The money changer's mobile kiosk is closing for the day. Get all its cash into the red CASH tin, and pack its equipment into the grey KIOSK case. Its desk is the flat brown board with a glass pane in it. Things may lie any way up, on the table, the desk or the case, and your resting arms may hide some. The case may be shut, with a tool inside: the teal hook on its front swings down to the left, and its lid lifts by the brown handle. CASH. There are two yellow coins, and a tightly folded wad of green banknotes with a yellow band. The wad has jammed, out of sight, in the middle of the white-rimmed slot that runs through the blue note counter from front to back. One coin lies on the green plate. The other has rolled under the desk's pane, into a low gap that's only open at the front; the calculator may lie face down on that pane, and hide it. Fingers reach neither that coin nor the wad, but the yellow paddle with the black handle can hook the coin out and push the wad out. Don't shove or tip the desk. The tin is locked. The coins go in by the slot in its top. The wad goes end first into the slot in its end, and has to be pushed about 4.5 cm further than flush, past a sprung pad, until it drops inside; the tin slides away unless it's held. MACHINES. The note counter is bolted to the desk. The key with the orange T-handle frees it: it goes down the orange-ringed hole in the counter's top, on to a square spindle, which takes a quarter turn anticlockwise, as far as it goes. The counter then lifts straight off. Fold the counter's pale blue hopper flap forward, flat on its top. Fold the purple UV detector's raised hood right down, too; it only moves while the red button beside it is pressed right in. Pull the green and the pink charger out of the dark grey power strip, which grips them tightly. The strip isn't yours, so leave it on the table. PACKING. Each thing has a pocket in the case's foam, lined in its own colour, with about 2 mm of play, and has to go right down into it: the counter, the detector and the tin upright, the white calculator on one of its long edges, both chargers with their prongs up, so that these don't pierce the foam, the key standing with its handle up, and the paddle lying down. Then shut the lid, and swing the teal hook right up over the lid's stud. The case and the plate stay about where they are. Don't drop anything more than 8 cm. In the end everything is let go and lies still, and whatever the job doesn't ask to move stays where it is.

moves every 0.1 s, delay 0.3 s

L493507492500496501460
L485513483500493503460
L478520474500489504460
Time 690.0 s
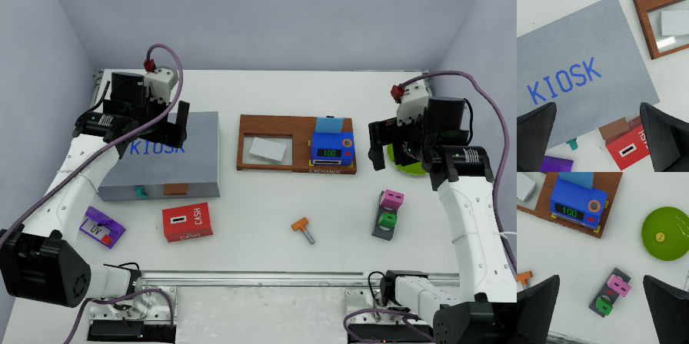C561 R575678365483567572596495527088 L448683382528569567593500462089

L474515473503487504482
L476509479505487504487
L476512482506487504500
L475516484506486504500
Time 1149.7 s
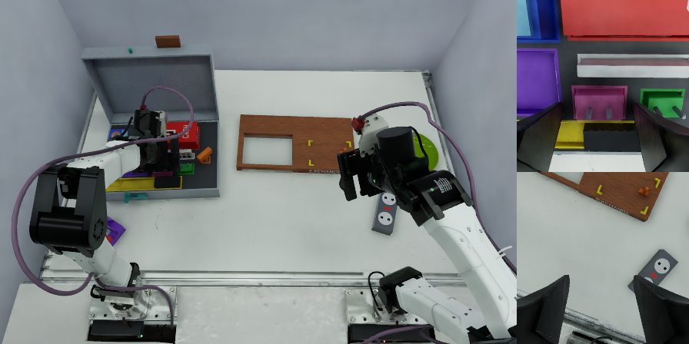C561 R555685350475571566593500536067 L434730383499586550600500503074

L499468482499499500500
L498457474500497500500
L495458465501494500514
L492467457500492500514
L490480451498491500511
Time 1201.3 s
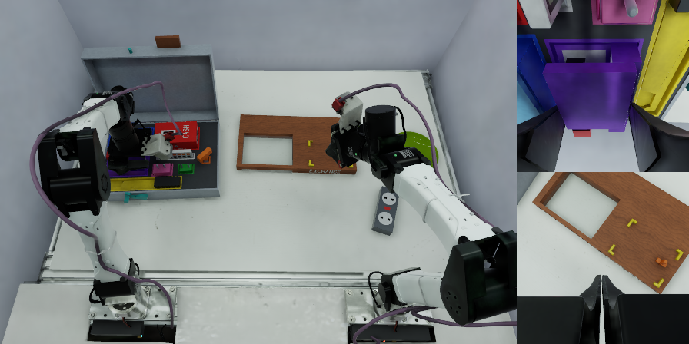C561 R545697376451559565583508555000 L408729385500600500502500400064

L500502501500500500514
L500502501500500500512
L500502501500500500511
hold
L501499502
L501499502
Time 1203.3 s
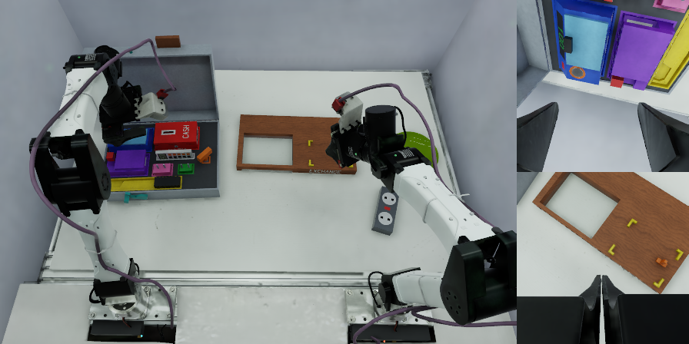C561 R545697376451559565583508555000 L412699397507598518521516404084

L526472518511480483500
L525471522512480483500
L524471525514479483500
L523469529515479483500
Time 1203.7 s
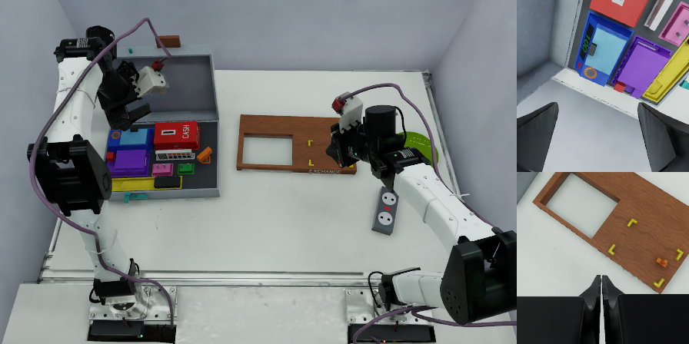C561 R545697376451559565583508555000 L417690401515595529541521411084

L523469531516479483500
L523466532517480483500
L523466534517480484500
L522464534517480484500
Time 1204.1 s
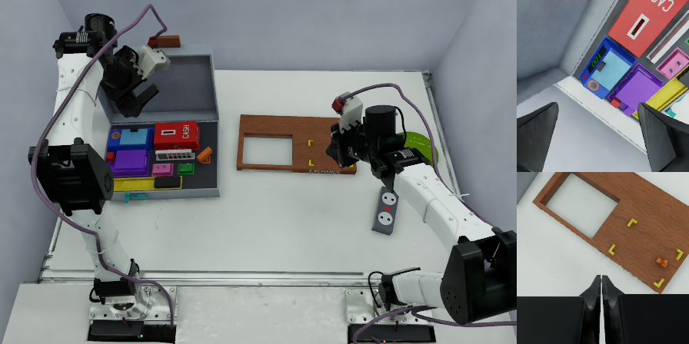C561 R545697376451559565583508555000 L423683407519589542561523424084

L522462535518480484500
L519464535518479485500
L517466535518478485500
L515465536518478486500
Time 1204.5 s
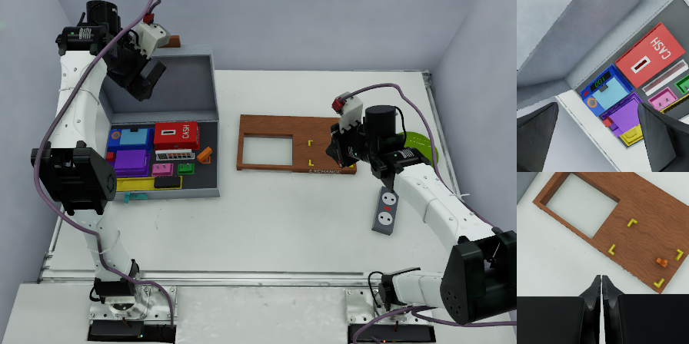C561 R545697376451559565583508555000 L430674414521579557577523440084

L514462538519478486500
L514460538519477486500
L513466537519477486500
L512471535519477487500
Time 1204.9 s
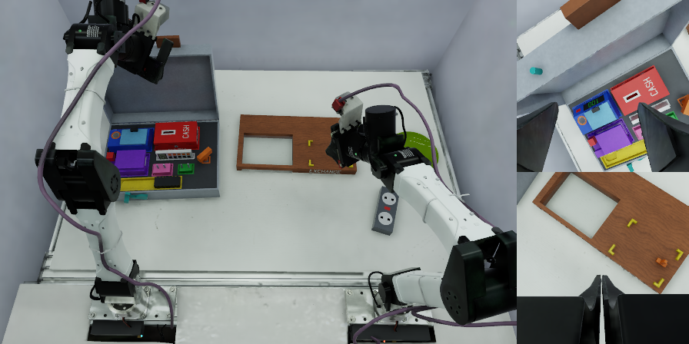C561 R545697376451559565583508555000 L436668421519570569589518458084

L507478528515482490500
L505486526514484491500
L503494524513486492500
L503497523513486493500
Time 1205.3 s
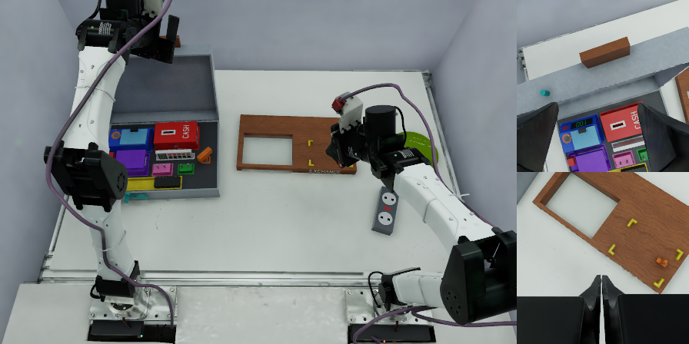C561 R545697376451559565583508555000 L441660429512558581597511477084

L504494520512488494500
L504484518514489494500
L502480517514490494500
L501486516513491495500
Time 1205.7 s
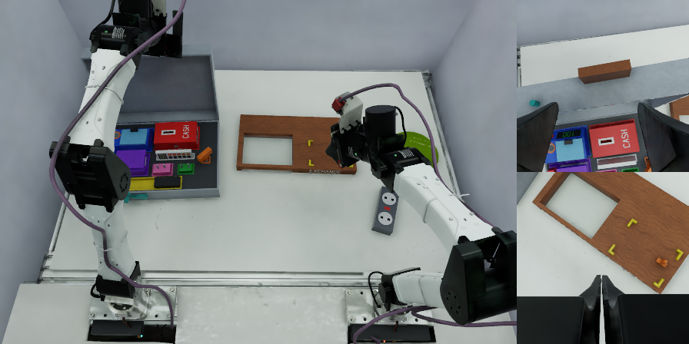C561 R545697376451559565583508555000 L443665434506555583599507489084

L501488514512491495500
L502488513511493496500
L501485510510495497500
L499482508509496498500
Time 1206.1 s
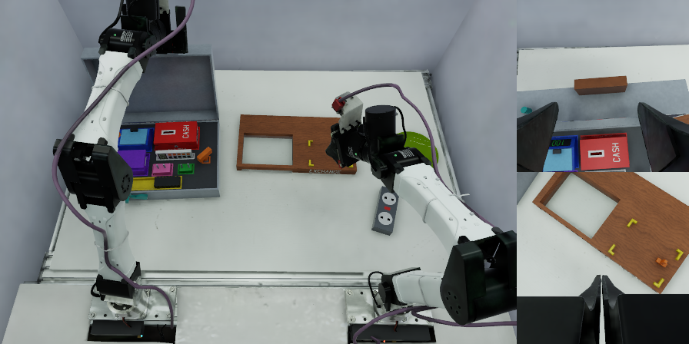C561 R545697376451559565583508555000 L445665437501549587600503497084

L498485506507497499500
L498487505506498499500
L498487505506498499500
L499487505506498500500
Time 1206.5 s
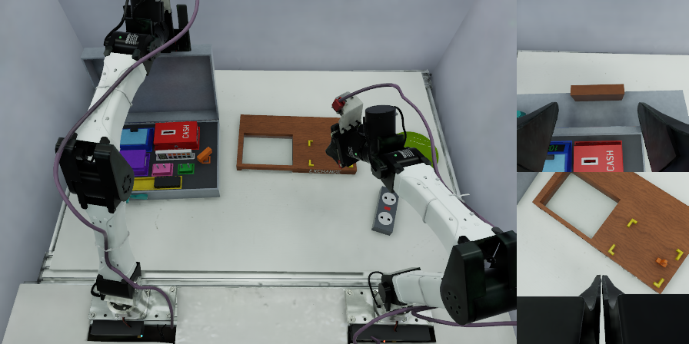C561 R545697376451559565583508555000 L445664438500547588600501500084

L499488504506499500500
L499490503505499500500
L500493501
L500495499
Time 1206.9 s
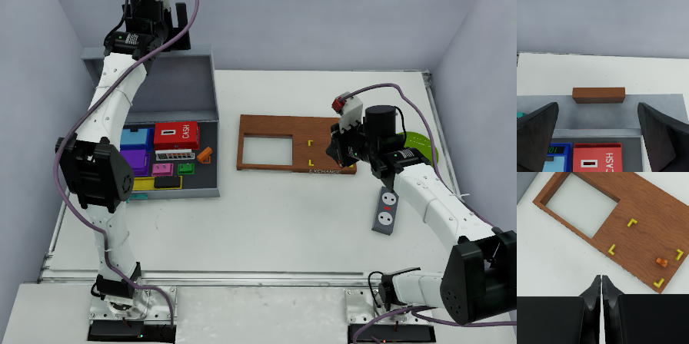C561 R545697376451559565583508555000 L445663439499544590600501501084

L500495498
L500496497
L500496497
L500496497
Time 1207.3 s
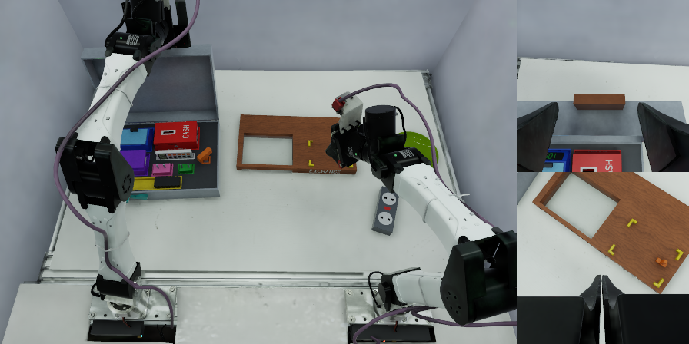C561 R545697376451559565583508555000 L445662441498542591600500502084

L500496497
L500497498
hold
hold
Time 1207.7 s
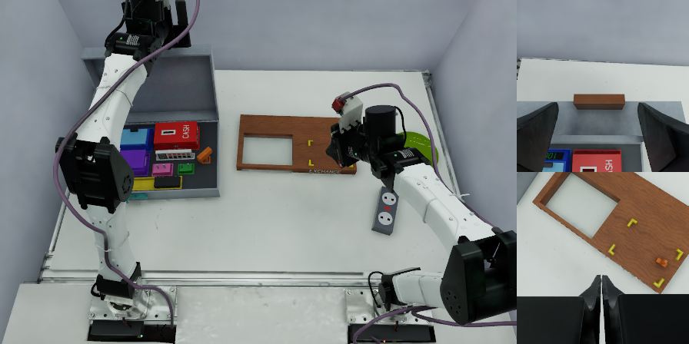C561 R545697376451559565583508555000 L445661440498542591600500502084

L500502500
L500502500
L500502500
L500502500
L500502500
L500502500
L500502500
L500502500
L499506502
L498510504
L498514506
L499517508
L499516511
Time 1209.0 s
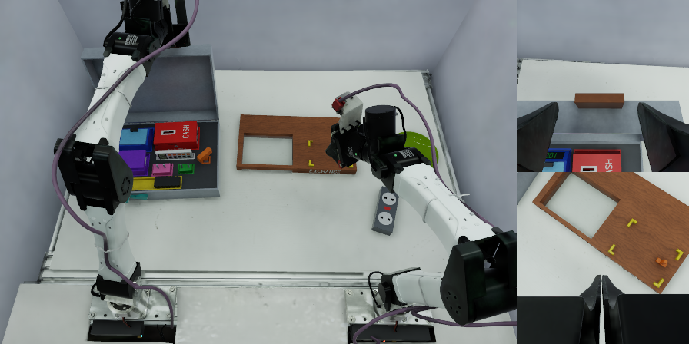C561 R545697376451559565583508555000 L445661440498542591600500502084

L499516513
L499517513
L498520514
L498519512
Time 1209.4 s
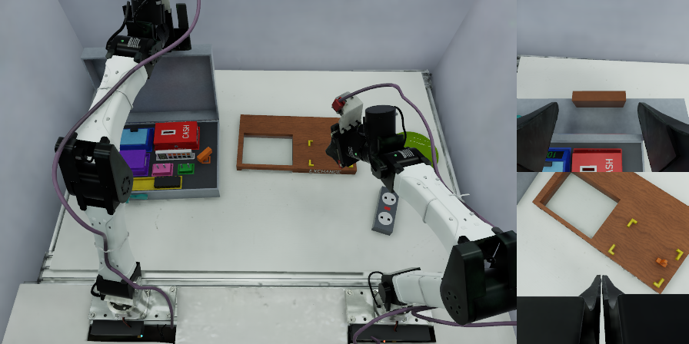C561 R545697376451559565583508555000 L445664440498542591600500502084

L498516511
L499515510499500499495
L498516509498500500495
L498516509498500500490
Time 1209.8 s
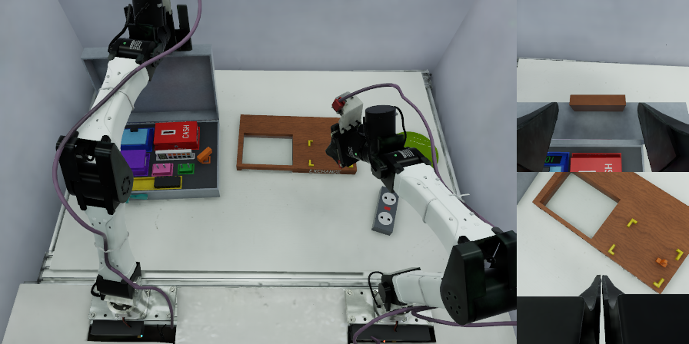C561 R545697376451559565583508555000 L445665441498541591600500502084

L498515508498500500490
L499511507499500500490
L499504505500500499490
L498497503502500499490
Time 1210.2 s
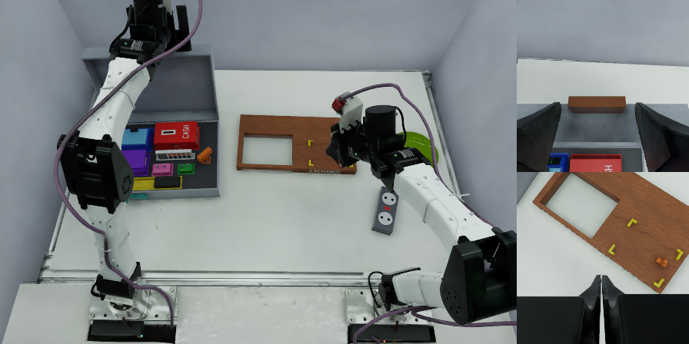C561 R545697376451559565583508555000 L445668442498542591600500502073

L498495502502500499490
L499495501502500499490
L500496500501500500490
L500496500501500500495
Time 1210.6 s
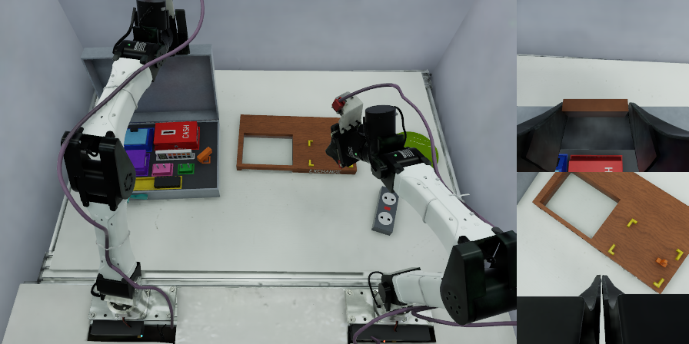C561 R545697376451559565583508555000 L445670444498543590600500502060

L500497500501500500495
L502495493501501500495
L503494487501501500505
L503493478
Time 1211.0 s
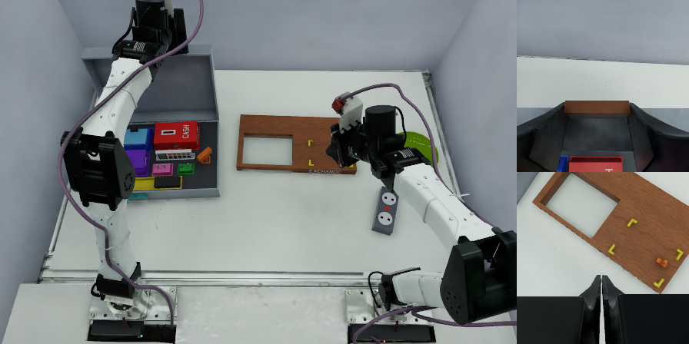C561 R545697376451559565583508555000 L445670444498543590600500502060

L503491469
L502491462
L501491457497499500500
L502493456497499500500
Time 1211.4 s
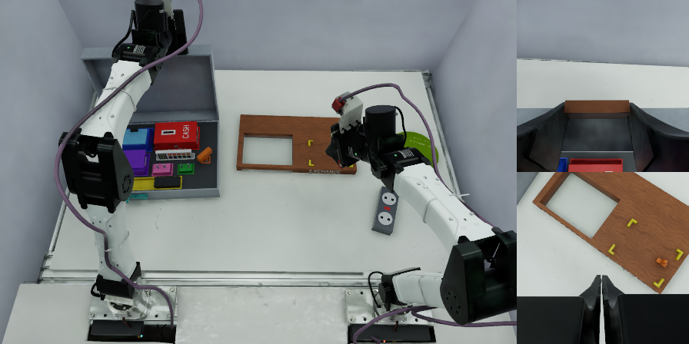C561 R545697376451559565583508555000 L445670442499540592600500501060

L502494455496499500500
L502496455497499500500
L502497456497498500500
L501499456497498500500
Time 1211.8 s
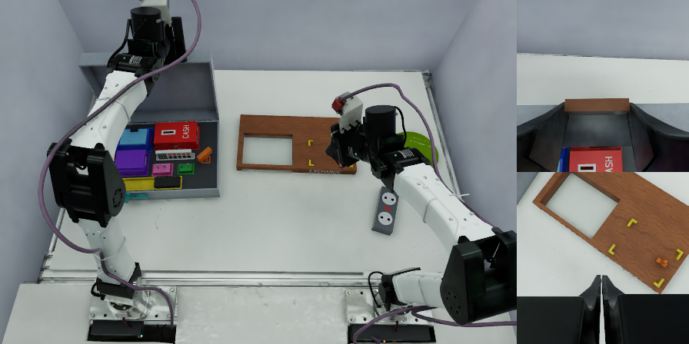C561 R545697376451559565583508555000 L445668433500540592600500500060

L501500457497498500500
L501502458497498500500
L501504458497498500500
L501506458497497500500
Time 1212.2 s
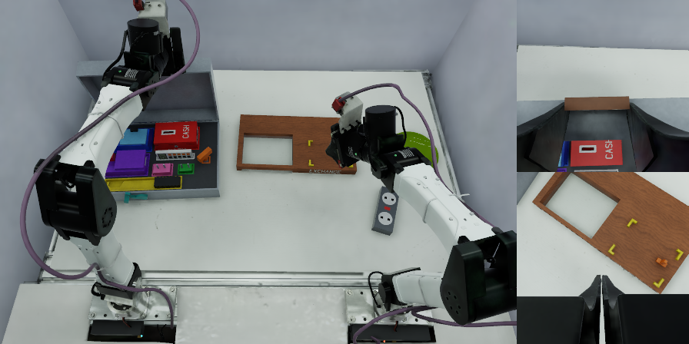C561 R545697376451559565583508555000 L446668423500540592600500500060

L501507459497497500500
L501508459497497500500
L501510460497497500500
L501512461497497500500
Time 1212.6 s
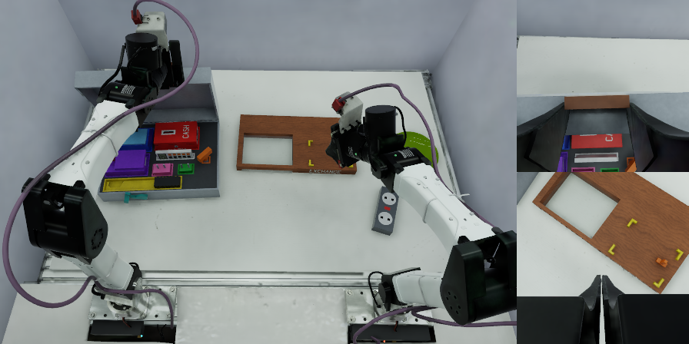C561 R545697376451559565583508555000 L446668414501540592600500499060

L501513462498497500500
L501515462498498500500
L501516463497498500500
L501517464497498500500
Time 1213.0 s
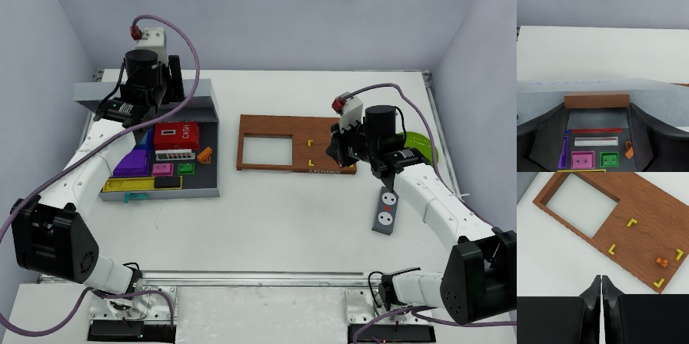C561 R545697376451559565583508555000 L446671405500540592600500500060

L501519465496498499500
L501521465496498499500
L501522466495498499500
L500524467495497499500
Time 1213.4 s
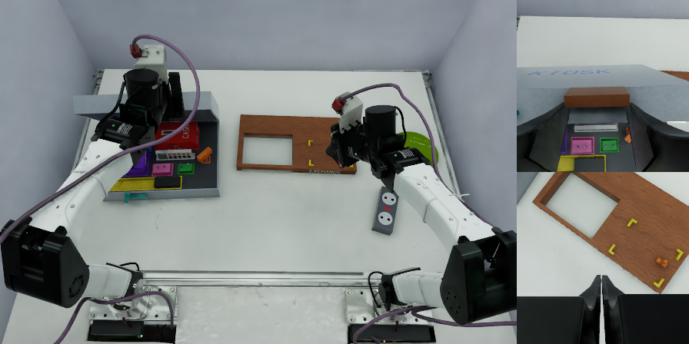C561 R545697376451559565583508555000 L446674396500540592600501500060

L500525468495497499500
L500527468494497499500
L500528470494497500500
L500529472494497500500
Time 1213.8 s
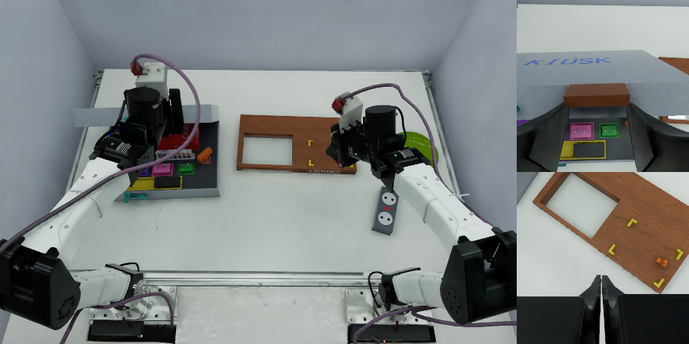C561 R545697376451559565583508555000 L447678388500541591600500499060

L500530472493498500500
L500531473493498500500
L500533473493498500500
L500534474493498500500
